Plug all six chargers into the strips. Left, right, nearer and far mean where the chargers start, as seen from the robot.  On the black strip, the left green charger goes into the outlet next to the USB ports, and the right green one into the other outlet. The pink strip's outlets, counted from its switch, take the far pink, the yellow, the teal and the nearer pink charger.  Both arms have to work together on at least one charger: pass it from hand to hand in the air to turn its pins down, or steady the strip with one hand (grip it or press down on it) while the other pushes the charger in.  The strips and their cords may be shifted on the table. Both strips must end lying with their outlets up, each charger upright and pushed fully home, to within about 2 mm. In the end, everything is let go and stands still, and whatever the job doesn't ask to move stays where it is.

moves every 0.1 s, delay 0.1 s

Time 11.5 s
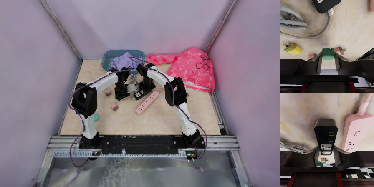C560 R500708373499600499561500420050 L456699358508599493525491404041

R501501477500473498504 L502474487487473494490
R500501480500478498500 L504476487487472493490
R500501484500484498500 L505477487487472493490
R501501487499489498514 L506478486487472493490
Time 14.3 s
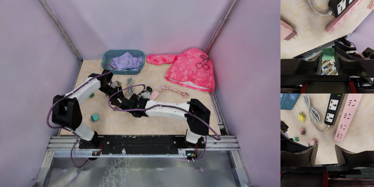C560 R485685335495571570579546460066 L469681337561578487578444528041

R472470486520502515500 L507489514506496493490
R470472485518500516500 L507489514506497493490
R468476483516499517500 L508489514506497493490
R469479484513498517500 L509488514507498492490
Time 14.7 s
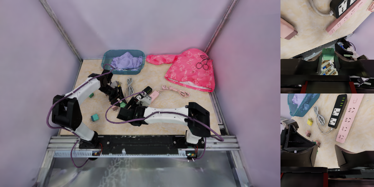C560 R483681333496555583579553468066 L469682337560579487578445530041

R469482485512497517500 L509488514507498492490
R470486485510497516500 L509488513507499492490
R470488483510496515500 L508488512507499492490
R469490482510495514500 L508488512506499493490
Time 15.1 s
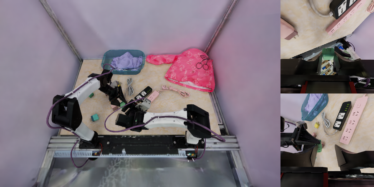C560 R480677332494544590575561475066 L469682337561578488578445530041

R475496487514496511500 L507489510506499493490
R487496500521500508500 L502492505504500497490
R494491508519503506500 L499496502
R496485508515503506500 L497499500
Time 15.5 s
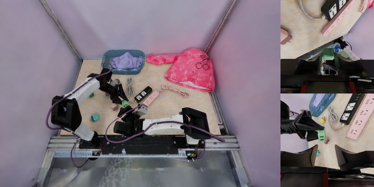C560 R474680327484533593572569488066 L472679340567574493573437527041

R495479506510503507500 L497501500
R498482504507503505500 L497501500
R501487503506503503500 L497501500
R502489502505503503500 L498501500
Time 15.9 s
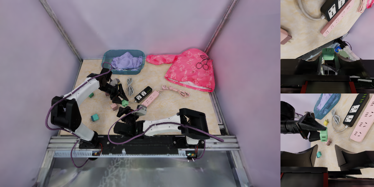C560 R472678327483528594569572491066 L472678340567574493573437528041

R502490502504503502500 L498501500
R503494501502502501500 L498502499
R502497501 L498503499
R501498500 L498503500
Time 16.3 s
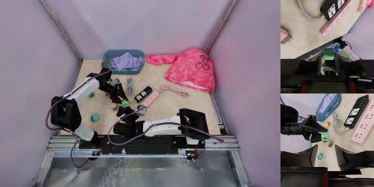C560 R472676328485524596568573492066 L471678340567574493573437527041

L498503500
L499503501
L499503501
L500502501
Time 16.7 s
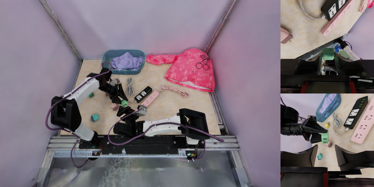C560 R473676328485524596568573492066 L471678340566575492574438527041

hold
R499498500
R498497500
R498497500
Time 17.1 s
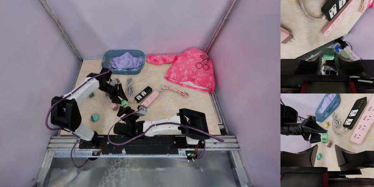C560 R473676328486524596569572492066 L471678340566575493574438527041

R498497500
R498497500
R498497500
R498498500
R498498500
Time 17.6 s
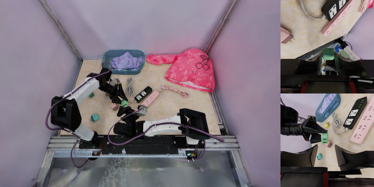C560 R473675328486524596568573492066 L471678340566575493574438527041

R499500500
hold
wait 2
R498500503500499501500
R497500506499499502500
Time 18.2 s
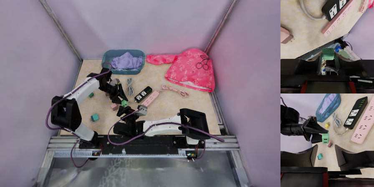C560 R473675328485524596568573492066 L471679340566575492574438527041

R497501511
R498505515
R499507517500499499492
R500509515500499498492
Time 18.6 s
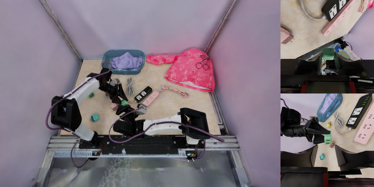C560 R471673331484524596564577492064 L471679340566575492574438527041

R500512512500499497494
R500513508500499496500
R501514508500499495485
R501516509500499495485
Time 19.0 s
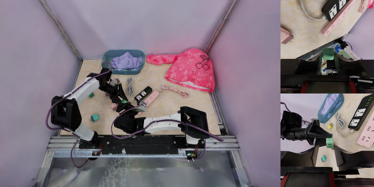C560 R470672334484523596563577492055 L471679340566575493574438527041

R501517511500499495489
R498514510 L500501498
R498513508 L499501497
R498513505 L499501496
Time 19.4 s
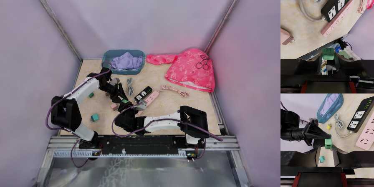C560 R471674336484524596566575493044 L471678341566575494573438527041

R498512504 L499501496
R498512504 L499501496
R499511503 L499501496
R500510501 L499501497
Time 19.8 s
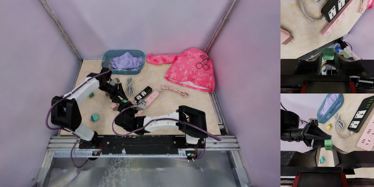C560 R470675337484523596564576493044 L471678341566575493574438527041

R502507499 L500501498
R502506499499499497500
R502504499
R502503499
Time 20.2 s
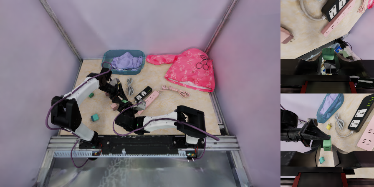C560 R470676337483524596565576493044 L471678340566575493574438527041

R502502500
R502502500
R502502500
hold
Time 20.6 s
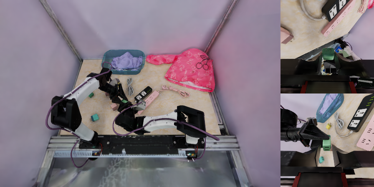C560 R470677337483524596566575493044 L471679340566575492574438528041

hold
hold
hold
hold
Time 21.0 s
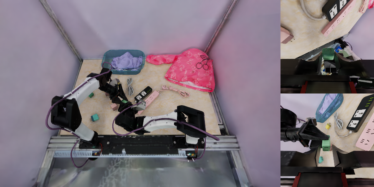C560 R470677337483524596567574493044 L471679340565575492574439528041

R500498500500500501469
R500498500500500501469
R500499500500500501478
R500499500500500501486
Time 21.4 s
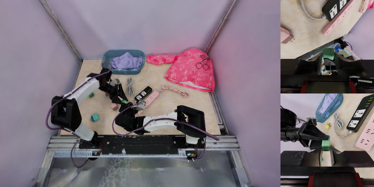C560 R470677337483525596567574493027 L471679340565575492574439528041

R500498500500500501486
R500498500500500501486
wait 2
L500499500500500500517
L500499501500500500517
L500499500500500500515
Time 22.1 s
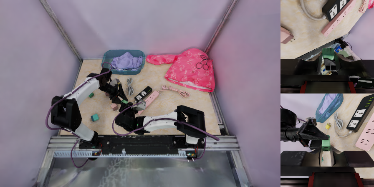C560 R471678337483525595567574493027 L471679340566575492574438528056

R499497500
R499497500
R499496500
R500497501
R504494493498501501490 L486495504500498501500
R508491485494501500490 L472491507500497503500
R510489482493501500490 L463489508500496504500
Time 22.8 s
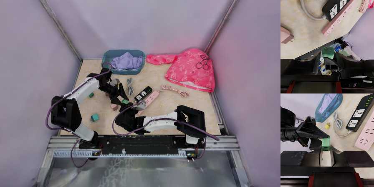C560 R472678336484527595568573491027 L469679340565575492574439529057

R509486486487501500490 L457489512502493509509
R509489491481502500490 L454494512502490514509
R508496496483501498490 L464498507501492514506
R512502500481502497490 L461499510502491516500
